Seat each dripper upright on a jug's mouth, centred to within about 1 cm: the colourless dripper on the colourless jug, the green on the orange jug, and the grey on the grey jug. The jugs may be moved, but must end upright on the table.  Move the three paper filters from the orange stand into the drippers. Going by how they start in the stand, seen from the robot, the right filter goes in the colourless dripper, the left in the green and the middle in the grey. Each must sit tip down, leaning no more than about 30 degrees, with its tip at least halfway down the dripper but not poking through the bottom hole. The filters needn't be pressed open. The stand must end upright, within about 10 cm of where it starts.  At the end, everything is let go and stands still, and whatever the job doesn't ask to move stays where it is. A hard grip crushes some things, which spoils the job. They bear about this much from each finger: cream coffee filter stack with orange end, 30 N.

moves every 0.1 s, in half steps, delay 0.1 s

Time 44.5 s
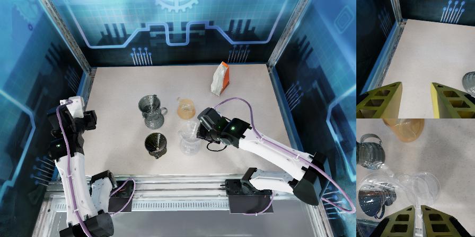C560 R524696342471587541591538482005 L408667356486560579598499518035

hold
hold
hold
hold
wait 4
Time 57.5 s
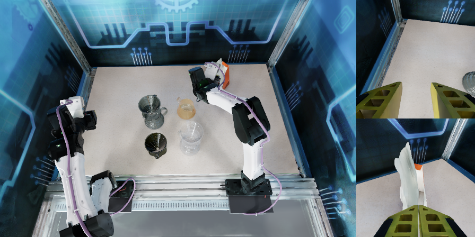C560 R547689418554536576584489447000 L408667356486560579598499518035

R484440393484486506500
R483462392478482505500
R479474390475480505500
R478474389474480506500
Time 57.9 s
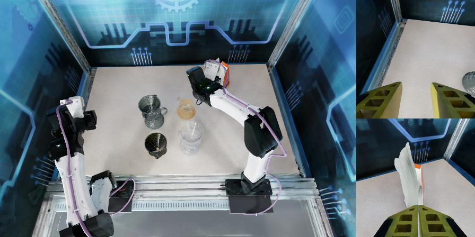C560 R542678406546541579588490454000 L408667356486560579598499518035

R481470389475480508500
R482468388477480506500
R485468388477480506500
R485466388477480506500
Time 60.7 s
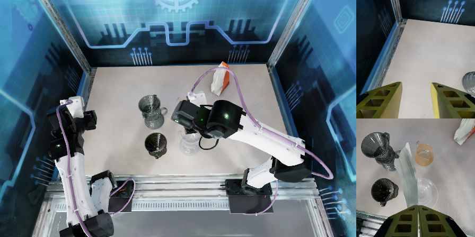C560 R514656338487579560599504515000 L408667356486560579598499518035

R529506466494498499500
R529506469
R529502476
R530500480
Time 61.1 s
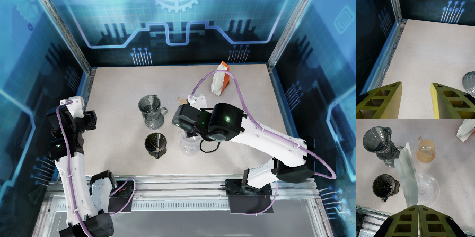C560 R514657335486580558598505517000 L408667356486560579598499518035

R530498483
R530498483
R530496483
R530496483
R528496487
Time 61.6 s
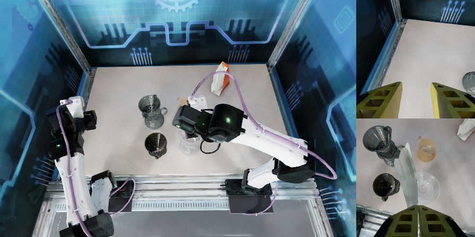C560 R514657334485580558598506517000 L408667356486560579598499518035

R522500492
R512504495
R504506499
R500504500
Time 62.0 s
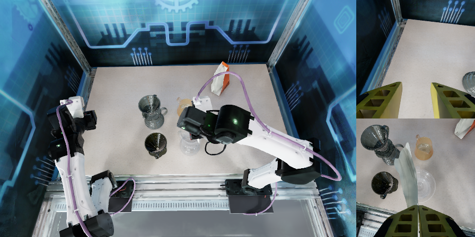C560 R518656333486581557599506516000 L408667356486560579598499518035

hold
hold
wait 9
R496520508495498497500
R496538514489498496500
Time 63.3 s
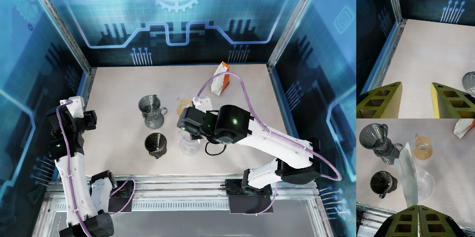C560 R518656333487581557599505516000 L408667356486560579598499518035

R492556522481498495500
R485556528476496499500
R479540522480494504500
R474534516481492505500
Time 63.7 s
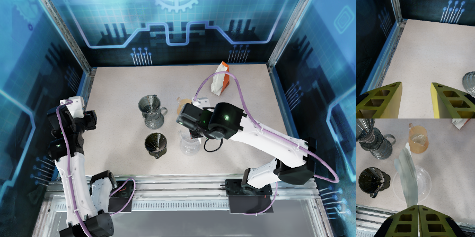C560 R519664336493586550599500514000 L408667356486560579598499518035

R476528512484492506500
R477528514487494506500
R482526512488494505500
R482518510491494505500
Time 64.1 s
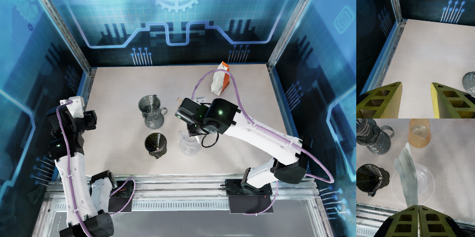C560 R518669338493590543599501514000 L408667356486560579598499518035

R484514508494494508500
R484514506495496507500
R487518506497496505500
R487514506498496507500
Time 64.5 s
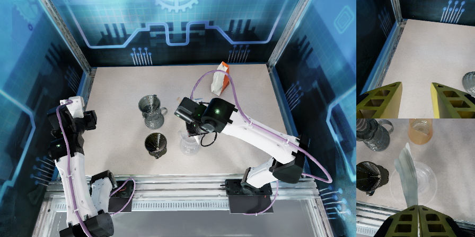C560 R518672338493591540599501515000 L408667356486560579598499518035

R488514507498496507500
R488506507499498508500
R489500506499498508500
R490496503499498508500
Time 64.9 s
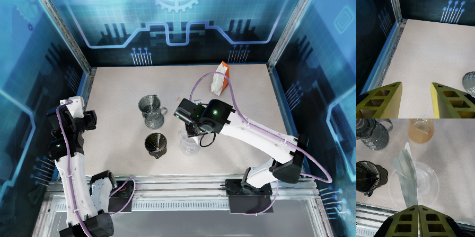C560 R517675339493592540599500516000 L408667356486560579598499518035

R491496502499498508500
R491496502499498508500
R493496504501498507500
R494494502499498506500
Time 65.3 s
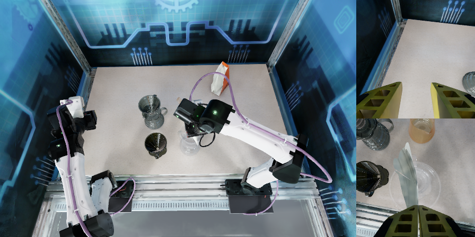C560 R517675339492592539599501516000 L408667356486560579598499518035

R497494503
R498494501
R500494500
R500494500
